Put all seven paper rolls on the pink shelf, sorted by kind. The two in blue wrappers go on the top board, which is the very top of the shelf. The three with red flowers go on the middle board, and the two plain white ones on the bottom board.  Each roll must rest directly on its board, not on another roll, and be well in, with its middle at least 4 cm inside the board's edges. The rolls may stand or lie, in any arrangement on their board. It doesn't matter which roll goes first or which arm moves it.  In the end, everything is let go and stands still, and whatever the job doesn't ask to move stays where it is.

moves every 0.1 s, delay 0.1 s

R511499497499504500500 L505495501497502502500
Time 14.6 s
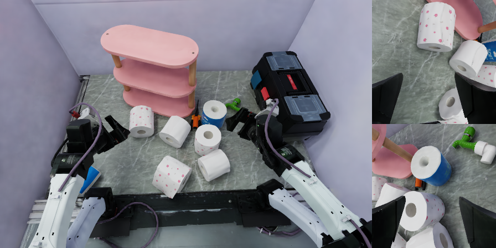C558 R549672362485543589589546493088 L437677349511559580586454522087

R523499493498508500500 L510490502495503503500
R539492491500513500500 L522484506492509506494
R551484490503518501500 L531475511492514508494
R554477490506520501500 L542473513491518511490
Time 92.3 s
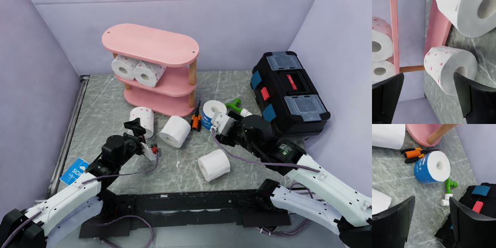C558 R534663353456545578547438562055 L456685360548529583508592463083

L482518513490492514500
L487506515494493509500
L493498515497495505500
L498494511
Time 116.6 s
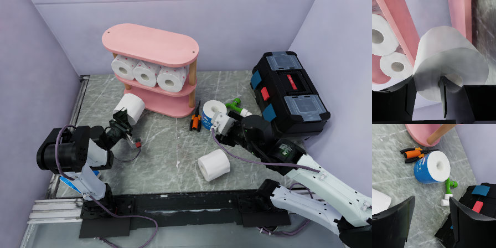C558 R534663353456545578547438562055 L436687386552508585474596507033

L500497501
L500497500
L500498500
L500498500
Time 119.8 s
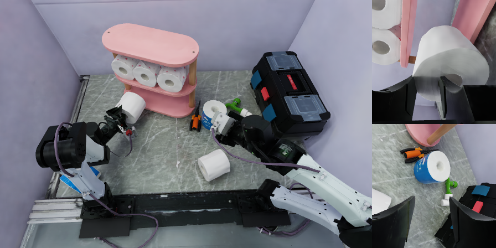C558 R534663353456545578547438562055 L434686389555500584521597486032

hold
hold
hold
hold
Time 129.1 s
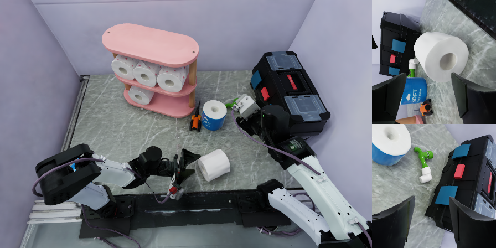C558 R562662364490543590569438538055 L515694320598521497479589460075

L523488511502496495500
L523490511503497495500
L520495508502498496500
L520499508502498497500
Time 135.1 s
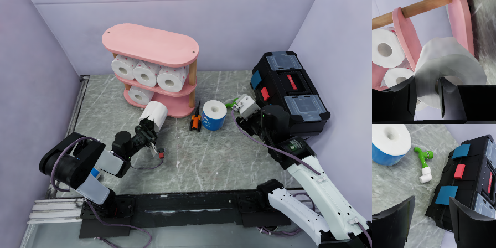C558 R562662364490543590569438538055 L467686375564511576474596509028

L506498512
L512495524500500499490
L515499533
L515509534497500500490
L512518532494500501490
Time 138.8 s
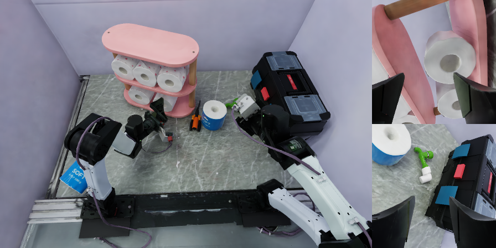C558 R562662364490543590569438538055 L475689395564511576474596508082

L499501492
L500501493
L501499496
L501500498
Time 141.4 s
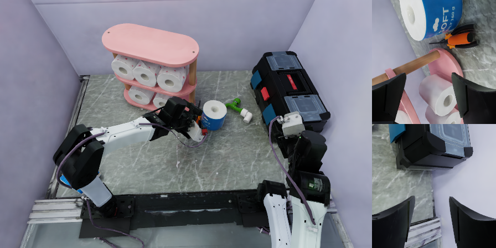C558 R601662336541543580579439492055 L508686378559562552462578450076

R501499496 L524513488472498512500
R501499496 L524513486472499511500
R501499496 L523513483472499510500
R501499497 L522516481474500509500
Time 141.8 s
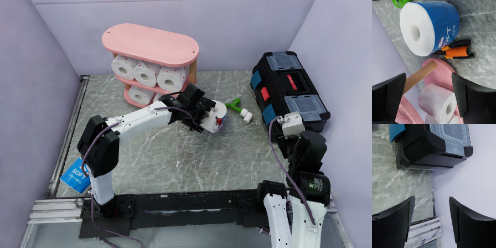C558 R601662336542543580579439492055 L517684378553575539459563435076

R501499498 L521517480475500508500
R500498499 L518518482477500507500
R500498500 L515518487479499505500
R500498500 L510518491482499504500
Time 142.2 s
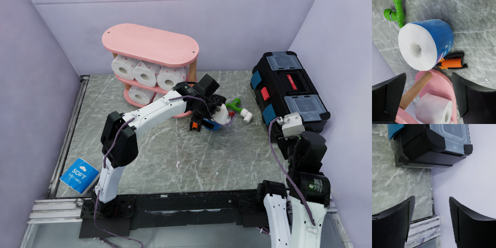C558 R601663335543543579578438492055 L525684376550583526457549424076

R500497500 L508518493484499503500
R499497501 L506518496488500503500
R499497501 L506518499492500502500
R500498501 L503516498494501502500
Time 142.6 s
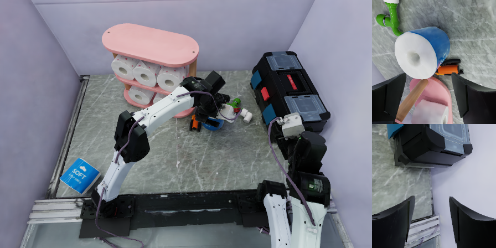C558 R602662335543543579578438492055 L529687375548586519458541419076

R500498500 L502513497495501501500
L502509497496501501500
L503507498496501500500
L503507498496502500500
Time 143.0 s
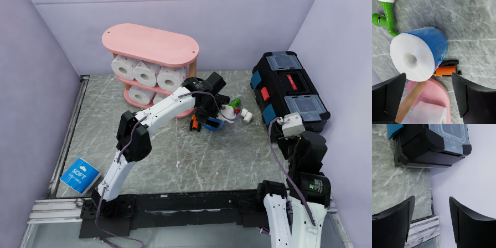C558 R602662335543543579578438492055 L529689375546587518458539418076

L503507499497502500500
L502508498497502500500
L500507498
L500503499
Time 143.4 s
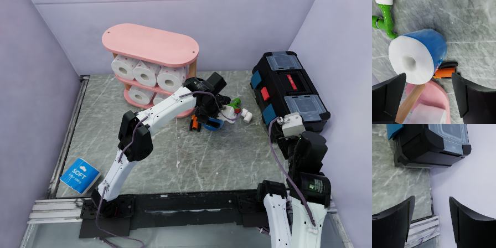C558 R602662335543543580578438492055 L529690374547587515457537418076

hold
hold
L499501501
L499501502
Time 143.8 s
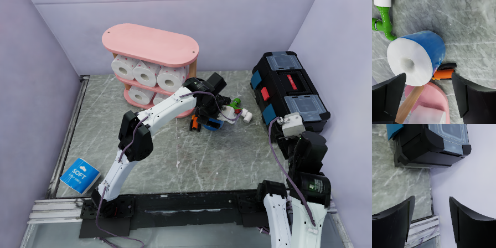C558 R602662335543543580578438492055 L530690374547587514457536417076

L499501502
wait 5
L503508505
L507516510502500499500
L508522512
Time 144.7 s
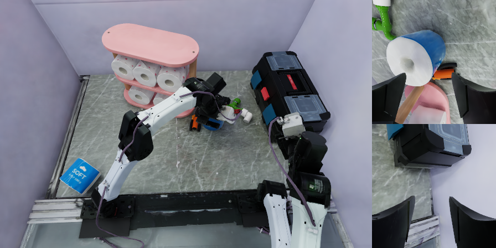C558 R602662335543543580578438492055 L530691374547587514456536417076

L509524514503500498500
L507525512
L505526511501499499500
L503524509
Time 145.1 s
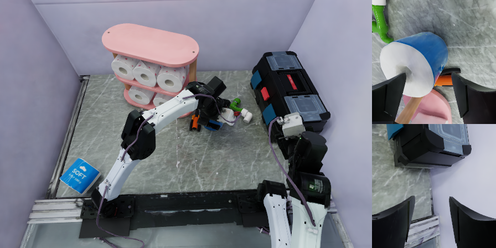C558 R602662335543543580578438492055 L531698377547587514456537418076

L502520507500499500500
L501514504
L503509503
L501507502
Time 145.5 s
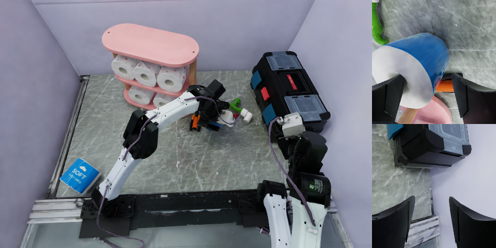C558 R602662335543543580578438492055 L531703379546587514457536418076

L501506502
L500504501
L500503501
L500502500500499500460
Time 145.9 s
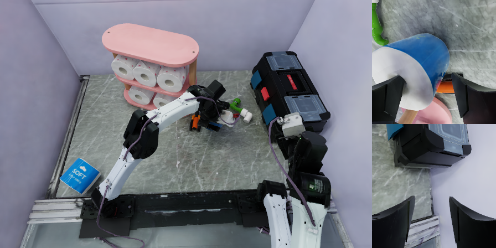C558 R602662335543543580578438492055 L532704379546587514457536418076

L500502500500499500460
L498503499499499501460
L498503499499499501460
L495492495498499503460
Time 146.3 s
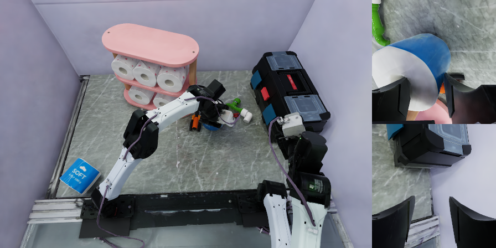C558 R602662335543543580578438492055 L532704379547587514457537418048

L492481491496499504460
L499470494497499500490
L509462499500499495460
L512462492500500492462
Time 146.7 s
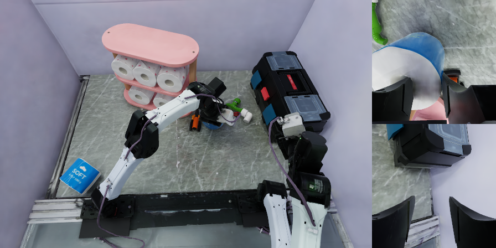C558 R602662335543543580578438492055 L531700378545589512456533417039

L512464484498500490462
L511454475497500486462
L511435470498499482490
L513402470503497474490
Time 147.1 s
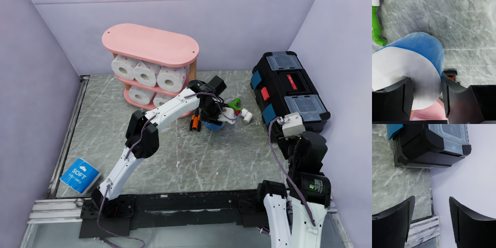C558 R602662335543543580578438492055 L531699375546589507457529414039

L516376473508496467490
L511366478512493463490
L506368482513490463490
L501377484512488463490
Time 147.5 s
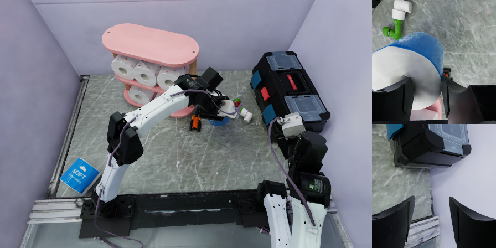C558 R602662335543543580578438492055 L532674367562577513469540414038

L499383485511487463490
L494386486510486462490
L489384488511485460490
L481382492511482457490
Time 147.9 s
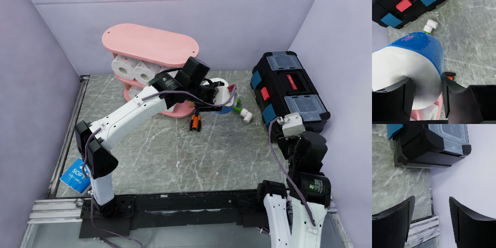C558 R602662335543543580578438492055 L530649363577558527491551414038

L475381495512481456490
L467383500511479454490
L462386503511478453490
L454395510509475452490
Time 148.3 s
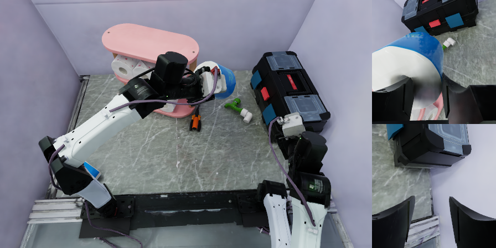C558 R602662335543543580578438492055 L524625360585531543521554418038

L446401515508473452490
L441411520507472452490
L436418522506472452490
L433429525506472451490
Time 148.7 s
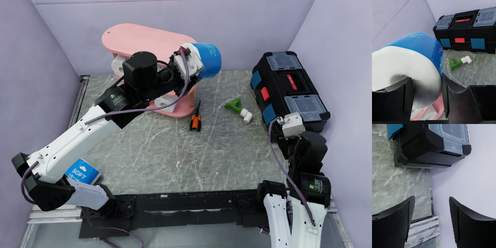C558 R602662335543543580578438492055 L511609366577504563556543429038

L432437527506472451490
L437448527506473454490
L441455526506475456490
L450462522506478460490
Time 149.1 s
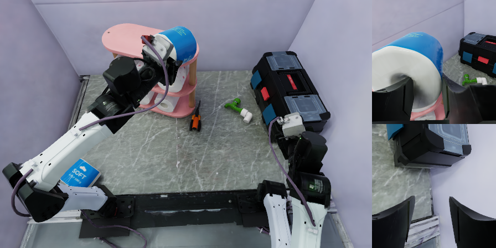C558 R602662335543543580578438492055 L495604378554485583584519449037

L456467519507481463490
L466470514508485467490
L473475513508488472490
L482479509507492479490
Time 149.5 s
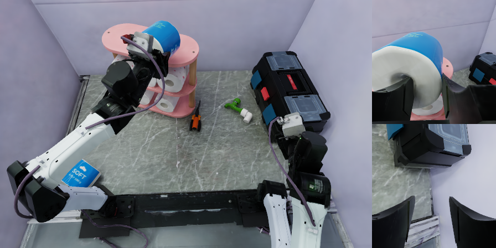C558 R602662335543543580578438492055 L484603386533477591594498465037

L488480505507495485490
L491476499507497488490
L492473495508498489490
L491472494509498490490
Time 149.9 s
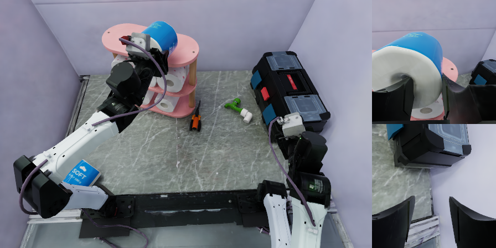C558 R602662335543543580578438492055 L483606390527476593595491470037

L491472494509498490490
L492472494509499491490
L492474494508499491490
L493476494508499492490
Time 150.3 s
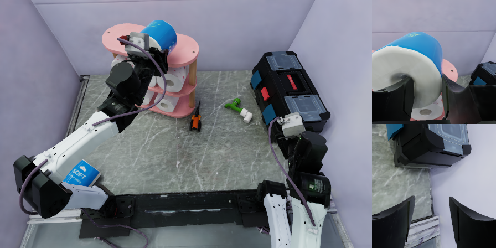C558 R602662335543543580578438492055 L482604390526474593595489470037

L493479494507499493490
L494483495505499495490
L495487495504500497490
L497491496
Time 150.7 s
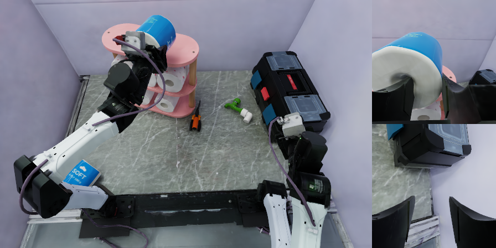C558 R602662335543543580578438492055 L481600390524469592594485471037

L498494496
L500497498
L501502500
L502504501
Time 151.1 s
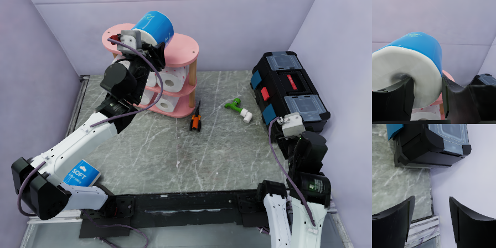C558 R602662335543543580578438492055 L480597388523465591594484470036

L502504501
L502504501
L502504501
L502504501
L502504501
L502504501
L502504501
L501503501
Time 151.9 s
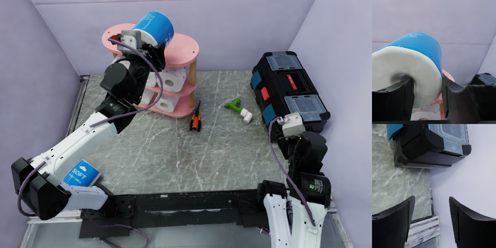C558 R602662335543543580578438492055 L480597388523466591594485470036

L501502501
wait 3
L502494505501497498490
L503487510503494496490
L508491522503494496490
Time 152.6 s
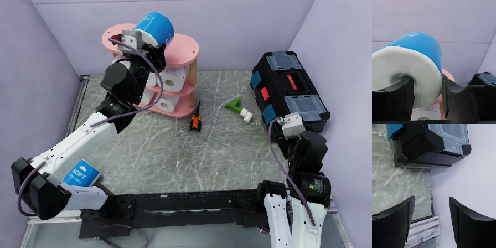C558 R602662335543543580578438492055 L480598389523467591594485470036

L510492532504495496490
L511497534504496497490
L509501533504496497490
L504502527504496497490
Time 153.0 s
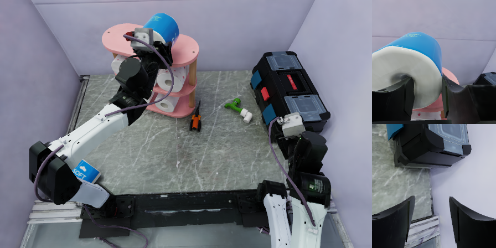C558 R602662335543543580578438492055 L485605399521470593595485474036

L501500521505497497490
L500496514505497497490
L501501513502497499490
L501500510
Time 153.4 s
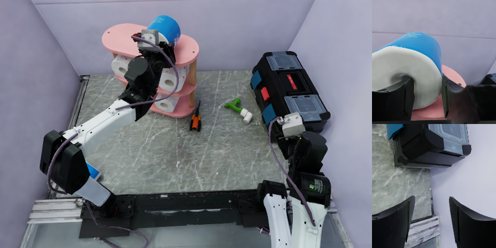C558 R602662335543543580578438492055 L486609405519470593596485476036

L501499508
L500499507
L499499506
L500500506500498500531
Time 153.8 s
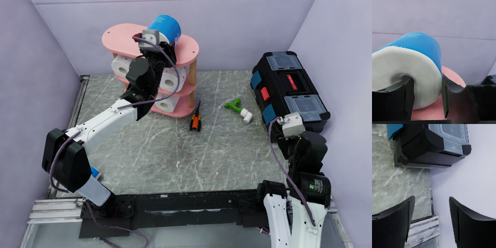C558 R602662335543543580578438492055 L487609406519469593596485476036

L500500505500498500531
L501501504500498500533
L501503503500498501507
L497507498499496502508
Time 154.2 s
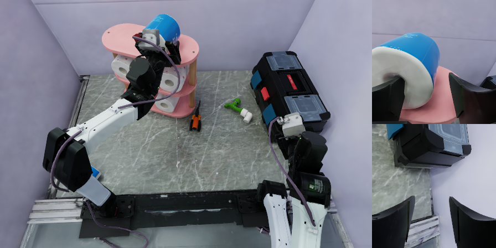C558 R602662335543543580578438492055 L487609407518468593596484476067

L493511492498495503505
L491513485497495504508
L489514479496495504505
L491511472496497503508
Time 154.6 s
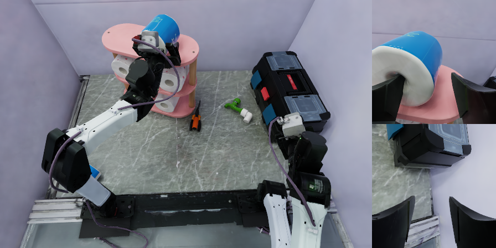C558 R602662335543543580578438492055 L485610405516468593597485478076

L494509468496498502505
L496502468498500501507
L497496469500501500505
L498499480
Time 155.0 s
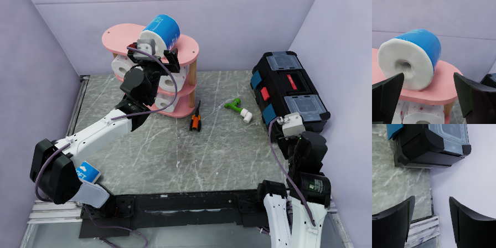C558 R602662335543543580578438492055 L483609396516467593596484478084

L499505489
L500510496497499503500
L501513499496499503500
L501511499497499503500
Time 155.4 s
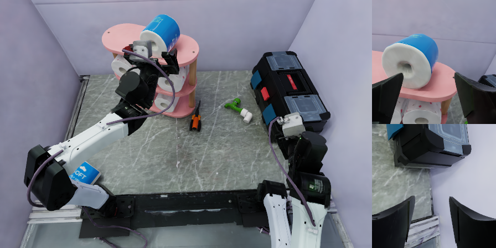C558 R602662335543543580578438492055 L483607393516466592596483477086

L500507499498499502500
L500504499
hold
hold
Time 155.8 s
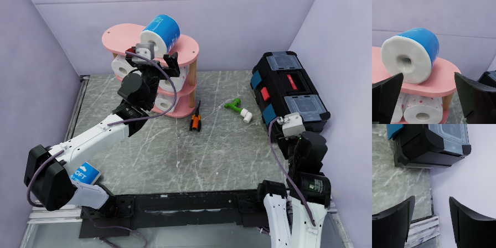C558 R602662335543543580578438492055 L483610393516468593596485478086

L499498499
hold
hold
hold
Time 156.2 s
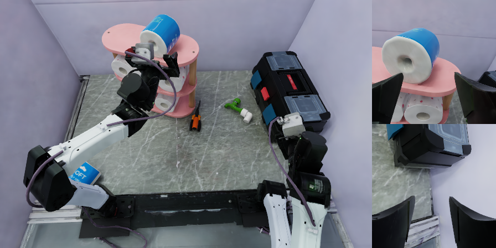C558 R602662335543543580578438492055 L483609392516468593596485478086

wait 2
L493524498490496503500
L486548495481491507500
L477562486475487510500
L471565479473486510500
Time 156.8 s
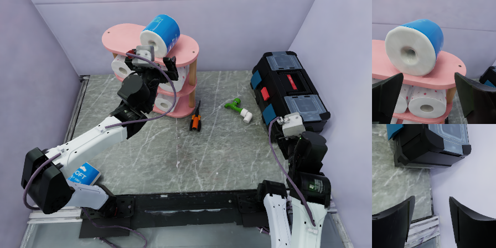C558 R602662335543543580578438492055 L481616391514477596598488483086

L462562476473484510500
L455559475474483510500
L451556477474482509500
L451556478474482509500
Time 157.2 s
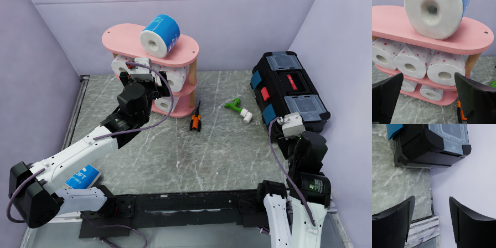C558 R602662335543543580578438492055 L470632383502501600600495498086

L450556481474482509500
L449557482473481509500
L448558483472481509500
L450557481471482507500
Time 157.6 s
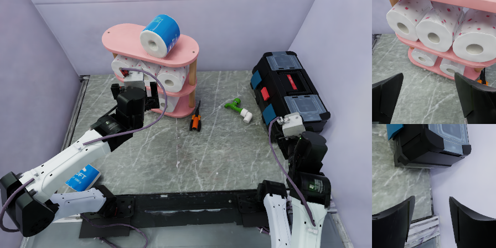C558 R602662335543543580578438492055 L457647377487524596599506512086

L450552479471481506500
L450548478471480505500
L452545476471479505500
L453544473470479504500
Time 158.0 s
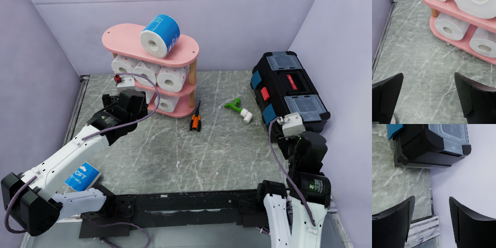C558 R602662335543543580578438492055 L441664370468548582595519526086

L454540470469478503500
L455537467469477502500
L456532464468476502500
L458529461468475502500
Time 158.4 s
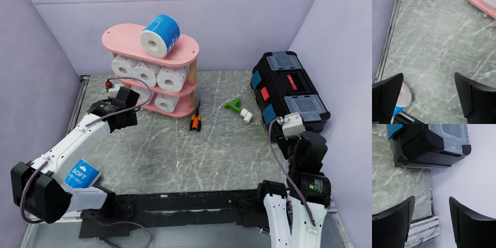C558 R602662335543543580578438492055 L426677361451567556587533537086

L459524458467475503500
L461521456467474503500
L462516455467474503500
L464513455467474503500
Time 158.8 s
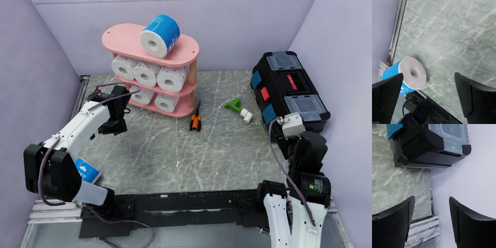C558 R602662335543543580578438492055 L413686349441578519576547544086

L466508457468475504500
L467505458469477504500
L471501462472479504500
L474499465474481504500
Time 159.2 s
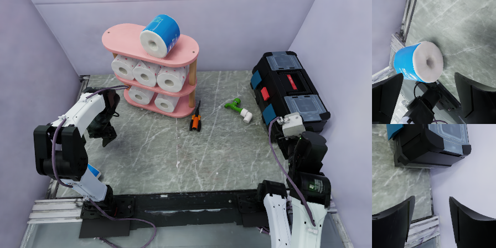C558 R602662335543543580578438492055 L402691337439577481565562544086

L480497470477484503500
L484497473480486503500
L488497479484490502500
L490497484487492502500
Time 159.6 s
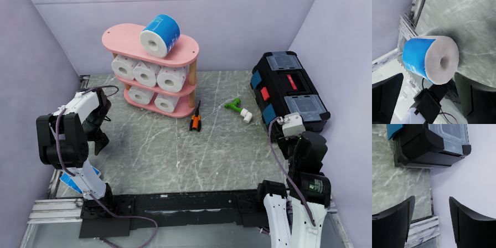C558 R602662335543543580578438492055 L397693328444571458558570541086

L493496489490495502500
L495495491492496502500
L497493493493497502500
L497493493494497502500
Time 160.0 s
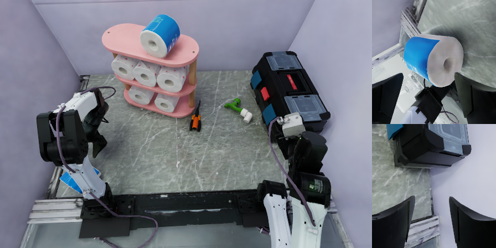C558 R602662335543543580578438492055 L395694326445569453557572540086

L497493493494497502500
L497493493494497502500
L497493494494498502500
L498494495496499502500
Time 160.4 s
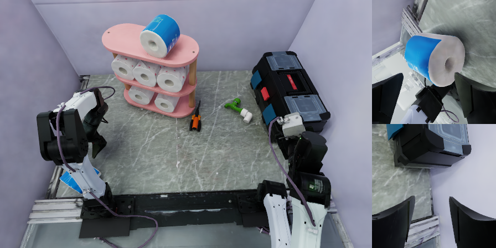C558 R602662335543543580578438492055 L395694326446568450556573539086

L499494495496500501500
L499494494496501501500
L499494495496501501500
L499494495496501500500
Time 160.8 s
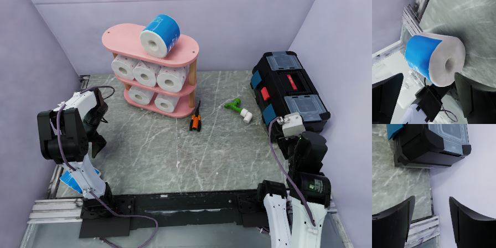C558 R602662335543543580578438492055 L395694326446567449554574540086

L500495495496501500500
L500495494496501499500
L501495494496501499500
L501496494496500499500
